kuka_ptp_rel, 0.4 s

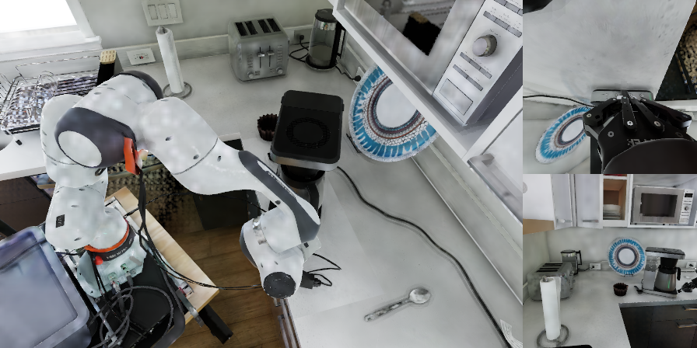R joints -35 22 -24 -126 73 117 -142, 423 -359 28, 65 39 -65, -53 85 -2, 0. Camera 39 -602 873, 43 44 -79, 71 -70 0

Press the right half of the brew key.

PTP_REL {A1 -0.14, A2 0.10, A3 0.15, A4 0.16, A5 -0.05, A6 0.00, A7 0.14}
GRIP(0.0)
